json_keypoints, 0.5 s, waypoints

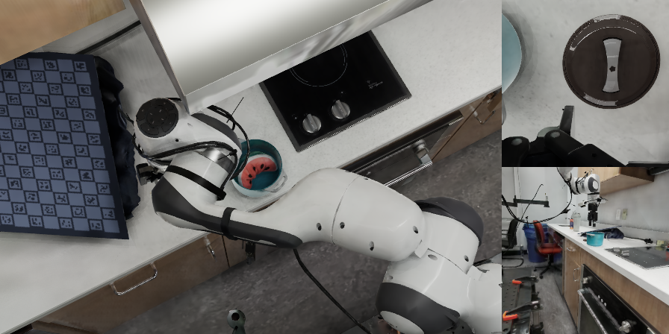R 636 402 110, 3 0 -100, 10 99 0, 88. Camera 226 438 1430, 26 -13 -96, -45 -89 0
{"arm": {"points": [633.0, 401.9, 229.8, 630.6, 348.3, 109.6, 641.8, 456.0, 110.2]}}

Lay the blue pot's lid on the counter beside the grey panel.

{"arm": {"points": [626.4, 398.7, 234.2, 621.0, 345.2, 114.1, 631.3, 452.9, 114.4]}}
